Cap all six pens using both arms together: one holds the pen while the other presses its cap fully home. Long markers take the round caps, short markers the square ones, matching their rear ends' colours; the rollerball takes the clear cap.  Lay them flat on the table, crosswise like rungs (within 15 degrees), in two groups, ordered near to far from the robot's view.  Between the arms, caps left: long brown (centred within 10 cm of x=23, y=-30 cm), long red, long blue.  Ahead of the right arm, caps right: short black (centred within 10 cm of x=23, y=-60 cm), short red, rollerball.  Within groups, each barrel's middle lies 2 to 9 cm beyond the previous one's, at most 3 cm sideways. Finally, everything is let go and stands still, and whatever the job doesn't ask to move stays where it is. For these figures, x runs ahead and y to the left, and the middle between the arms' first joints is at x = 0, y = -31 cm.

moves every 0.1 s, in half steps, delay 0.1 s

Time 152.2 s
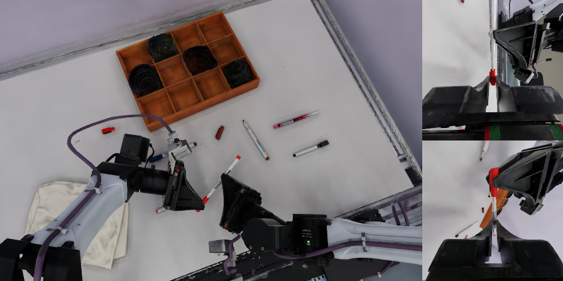C574 R506664275432553550444418512009 L496670261594532490522417448013

L515492517
L515492520
L513494516
L512494514
L508496512
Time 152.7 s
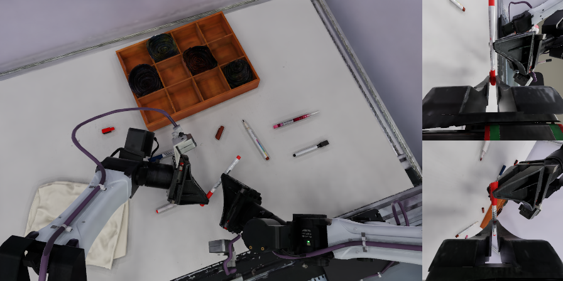C574 R506664275432553550444418512009 L499669265594532490522418448013

L508496509
L507496508
L507496508
R498500496 L507494511500500500490
R495502493497496500492 L506492512503500500490
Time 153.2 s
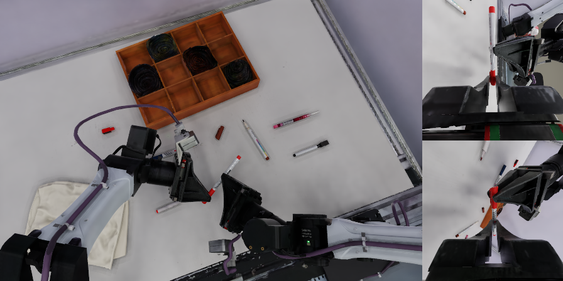C574 R507664275432553550444418512009 L500669266594532490522418448013

R493502492 L504492511
R492500491497494500492 L502492507
R492500491497494500492 L502492507
R492500491497494500492 L502492507
R492500491497494500492 L502492507
R492500491497494500492 L502492507
R492500491497494500492 L502492507
R492500491497494500492 L502494507
R492500491497494500492 L502494507
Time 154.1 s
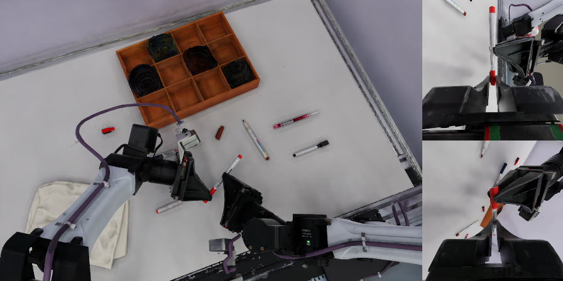C574 R507664275433553551444418512009 L500669267594532489522417448013

R492500491497494500492 L502494507
R492500491497494500492 L502494507
R492500491 L501494506
R492500491 L499494507
R488502486496492502492 L503490512508500496490
R485506478493488502492 L508484519512502494490
R481508469490484502492 L508480522516502493490
R476508463488480503492 L510476526519502492490
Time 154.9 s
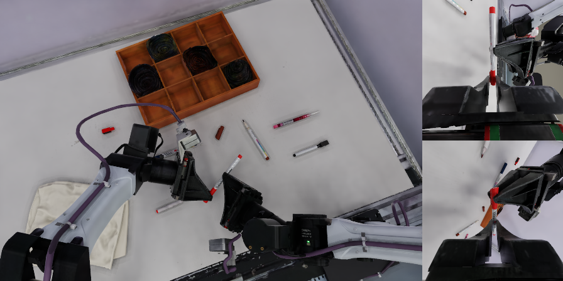C574 R507665275433554552444418512009 L501668267594533489523417449013

R474510462488480503492 L508476525519502489490
R474510459488478503492 L509476527520502491490
R474510459488478503492 L509476527522502489490
R473510460488478503492 L509476527522502489490
R481508469490484502492 L507482521516502493490
R485506478493488502492 L505486517512502494490
R487506482494490501492 L504488514511500493490
R491504485496492502492 L504492511509500495490
R495502491497494500492 L502494507507500495490
R497502495500498500492 L502498504505500497490
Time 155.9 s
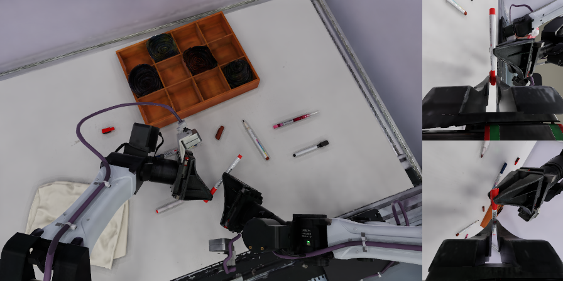C574 R507665275433554551444418512009 L501668267594533489524417450013

R500500500500500500492 L500500500502500497490
hold
R503500502501502498492 L498502499501500498490
R505500504 L500504497
R505500504 L500504497
R505500504 L500504497
R505500504 L498504499
R505500504 L498502499
R505500504 L500502497
R505500504 L498502496
R503500502 L498504496
R503498502 L497502498
R502498504 L498502496
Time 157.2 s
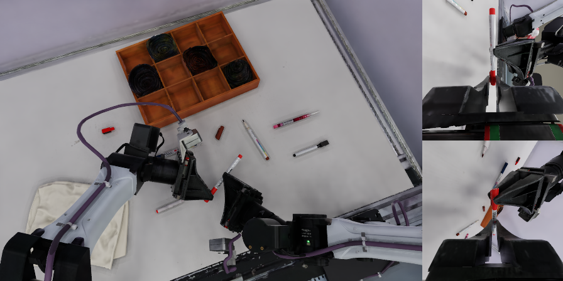C574 R508665275434554552443418512009 L501669267594533489524417450013

R502498504 L499500494
R502498504 L499500494
R500496503 L499500494
R500496503 L498500496
R500496503 L499500494
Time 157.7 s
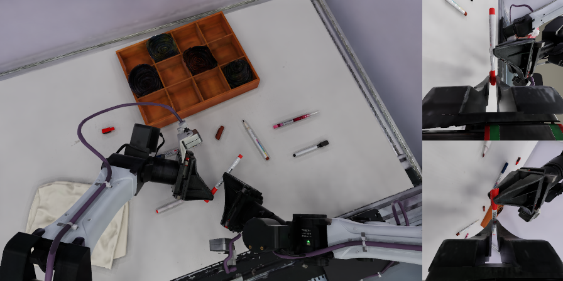C574 R508665275434554552443419512009 L501669267594533489523417449013

R500498503502502501530 L498498496
R500498500500500500530 L498498499500500500490
R502498501500500500526 L500498500
R504494508503506502500
R521474506506510505500 L498500496
R539458503508512506500 L498500493
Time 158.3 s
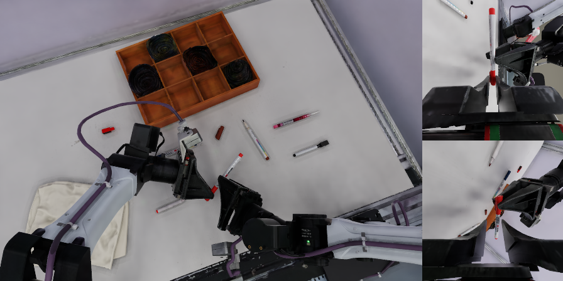C574 R507667273433558545440421511038 L501669268594532490523418447013

R551448500507514508500 L490500497499502507490
R560450502508516506500 L483498499504504514490
R564474516500530503500 L468498505514508524490
R566492527494542501500 L453502514521510535490
R556504542486554502500 L442510512526510544490
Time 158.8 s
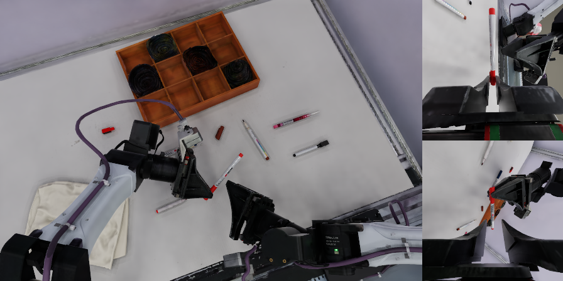C574 R512659269429556543443419511038 L500667269593535489523421443013

R542498549483560509500 L434516509527512550490
R529488554479566517500 L432520502527514552490
R525490556478568518500 L429520505529514554490
R528496558479570517500 L428520507529514554490
R529498557479570517500 L426520510529514554490
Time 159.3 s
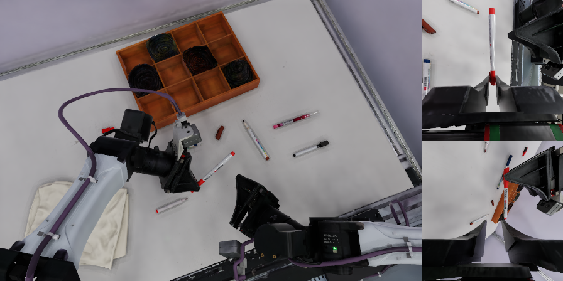C574 R517661273440563549448423537038 L492668272582556492533441427013

R527500555480570515500 L423522513530514555490
R526500557480570515500 L423524516530514555490
R526500554480570515500 L422526514530514555490
R526502551480568515500 L421526516530514555490
R524504550479566517500 L421528516530514555490
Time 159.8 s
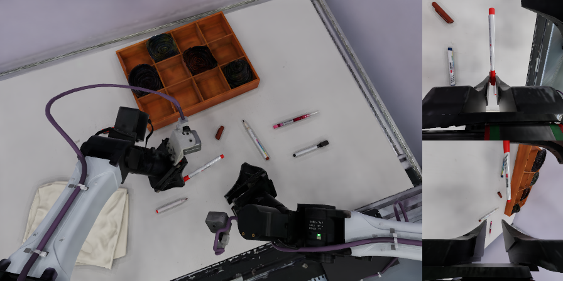C574 R519662279454570554467430563038 L482671275566575499539466414013

R522506546479564517500 L422532512530514555490
R522508546478564515500 L424540511529514554490
R519510543479564514500 L426544512528512551490
R519510543479564514500 L443548513522508540490
R520512542479562514500 L457550509515506532490
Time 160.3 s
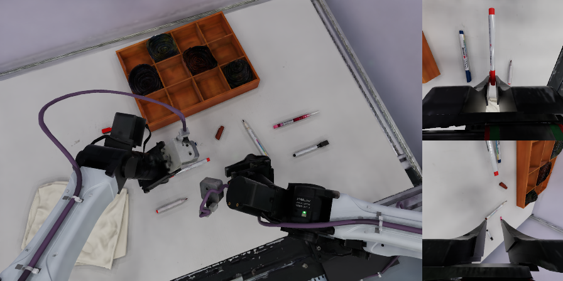C574 R522664285466578553493442581038 L472676277546588509537490408013

R522514543480562512500 L471548507510504523490
R520514542478562511500 L479548507506502518490
R517516542478562511500 L483546502502500514490
R517516542478562511500 L486546499499500514490
R520516542480562509500 L487546494497500513490
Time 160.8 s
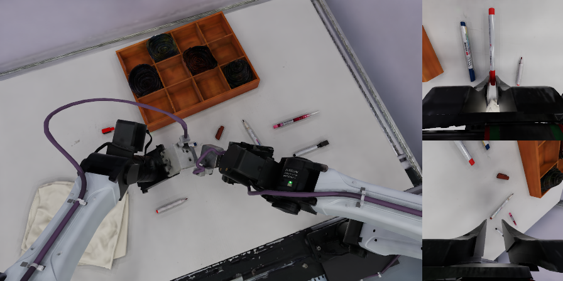C574 R524668291476586546522459588038 L469680279542590515535499406013

R520518542480560509500 L485546490494500513490
R519520541480560509500 L486542489492500514490
R519522541478560508500 L486536489492500514490
R519522541479560507500 L486532489492500514490
R519522541479558507500 L485530490494500513490
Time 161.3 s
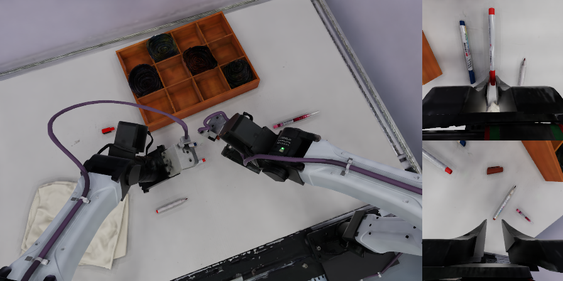C574 R526671296483592535550477584038 L469683280541590516535500406013

R520522539478558505500 L486528489494500513490
R520522539479556504500 L488526490494500511490
R517518534486546502500 L490520490495500509490
R516518528490540500500 L493510492496498505490
R516518525491536498500 L497504495
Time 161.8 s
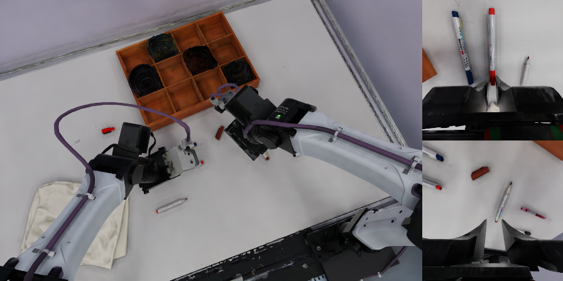C574 R528674300486596523571494570038 L468686279537592514535500406013

R516516531491536498500
R517516534494536498500
R519518533493536497500
R519518531493534497500
R516516528497528495500
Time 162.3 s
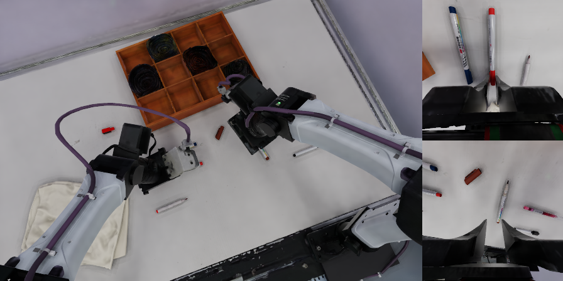C574 R528676302485598516580502559038 L467687279536592513535500406013

R517514524501522493500
R515510520503516493500
R515508522505514491500
R515508522506514489500
R517508524506514489500
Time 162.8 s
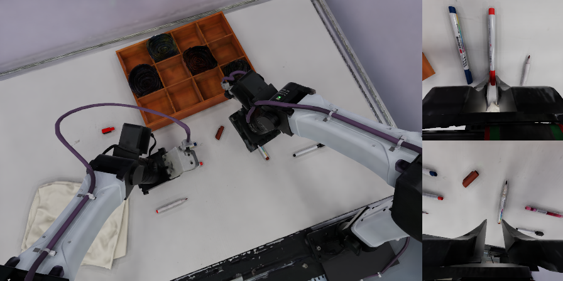C574 R528677303485598513583506555038 L467687279536592513535500406013

R517508521507512491500
R517506517506510492500
R513502513505506494500
R507502508
R502502504
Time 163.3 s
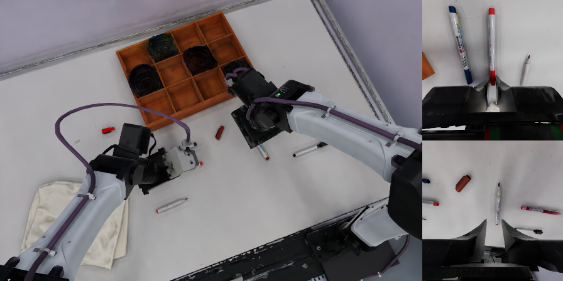C574 R530678305489598516587502550038 L467687279536592513536500407013

hold
hold
hold
R497498500
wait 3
L500498500500502500519
L500498500500502500519
L500498500500500500517
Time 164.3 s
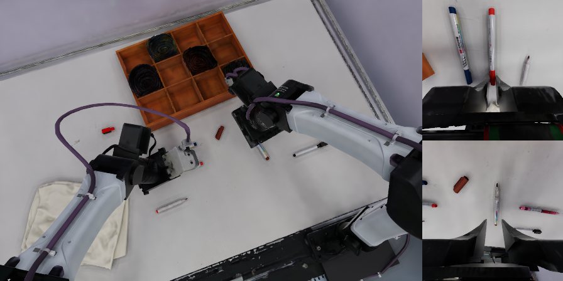C574 R531678305490598516587500550038 L467687278536592513536499407022

hold
hold
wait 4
L499486502
L499472502
L502450507502498501500
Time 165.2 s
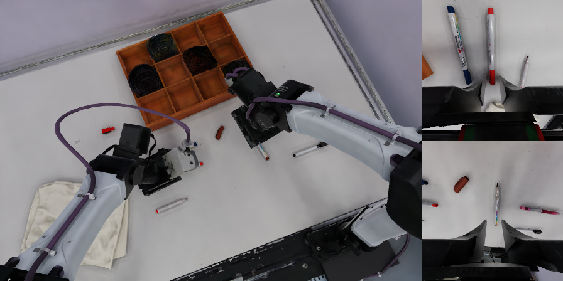C574 R531678305490598516587501550038 L467687278536592512536498407031

L505426517504494501500
L514416537507480501500
L517420547507466501500
L518436551504454501500
L514448552502446504500
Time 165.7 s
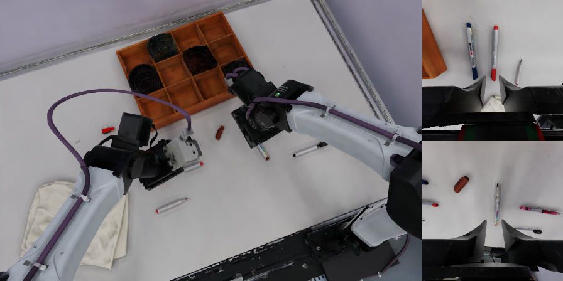C574 R530678305490598516587501550038 L471676282537592516542499409031

R505502504 L513456557499442504500
R509506507 L514464560499440504500
R516514512 L512478558496438505500
R519522515 L510486554495438506500
R512532510 L511486557497438507500
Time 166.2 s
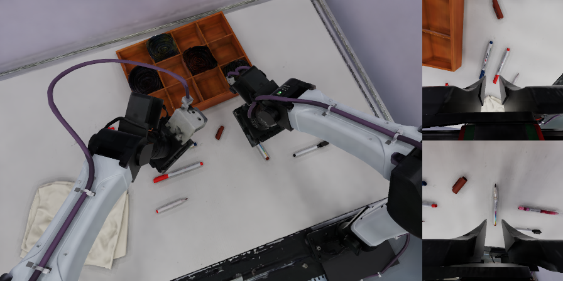C574 R532678307490598516587501549038 L476667291531591526567499426031

R507542503 L511484560498438506500
R507548495 L511484560501438506500
R506546492 L508488557501440506500
R505536494 L501494544499452507500
R505530497 L499498540499456507500
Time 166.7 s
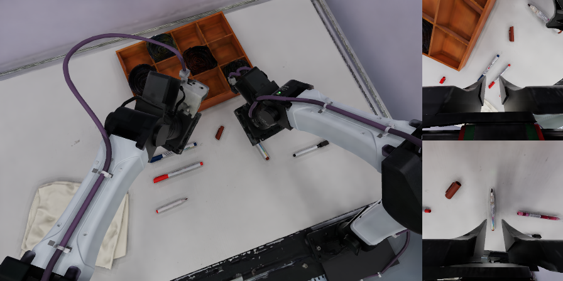C574 R532683308490598517587501549038 L481663301521592533586498450031

R507526495 L495500535499462507500
R508526493 L497500536502464507500
R509528492 L497500533502468507500
R509526492 L496502527502474507500
R510526490 L495502529503476505500
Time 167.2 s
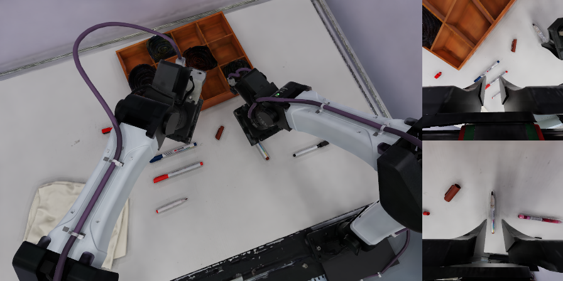C574 R532684309489598517587501549038 L483662305515593534594497466031

R509526489 L496504530505476507500
R510526490 L497502533505476507500
R510524490 L495504529505480507500
R510522490 L494504523505486507500
R510518490 L489504517504488508500
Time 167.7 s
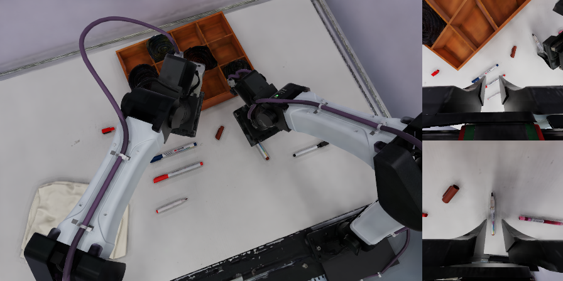C574 R532686309489598517587501549038 L485662308512593535597497475031

R510518490 L488504518504492508500
R509516492 L489504520505492507500
R504510495 L489504520505494507500
R501504498 L492504517505494507500
R501504498 L494500513505496504500
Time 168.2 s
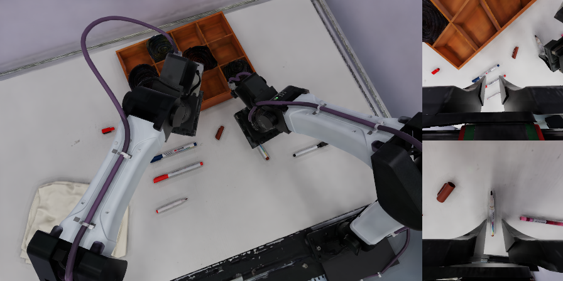C574 R533687308490598516587501550038 L484662308509593535598499478031

R501504498 L497498510
R501504498 L499496507
R501504498 L502496507
R501504498 L503496505
R501504498 L502498504
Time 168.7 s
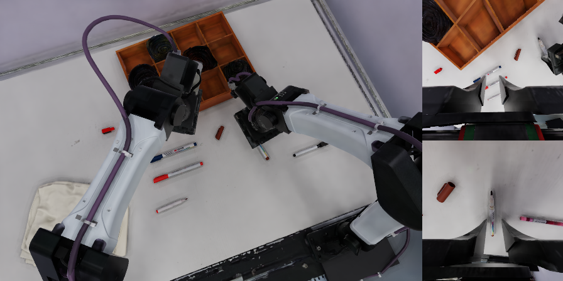C574 R533687308489598516587501550038 L483663310507593537598501479031

R501504498
R501504498
R501504498
R501504498
R501504498
R501504498500500500462 L500502497500500500511
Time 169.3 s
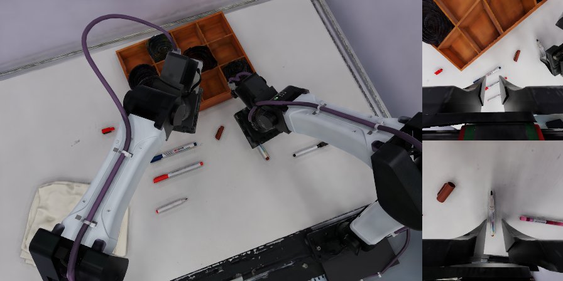C574 R533687308489598516587501550038 L483662310507592538598501479031

R501506498500500500462 L500502497500500500511
R498506496499500502476 L500502497500500500508
R498506493499500502492 L499502494
R498506493499500502492 L499502494
R498506493499500502492 L499502494
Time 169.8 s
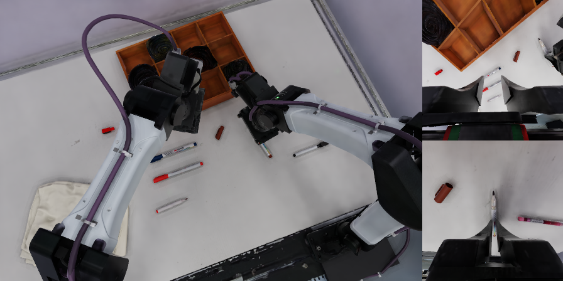C574 R533687308490598518587500550009 L483663310507592538598501479042

R498490493 L500496497
R498474493 L500496497
R496444492 L500494500
R498416490500500500492 L500494500
R496406479509492495492 L500494500
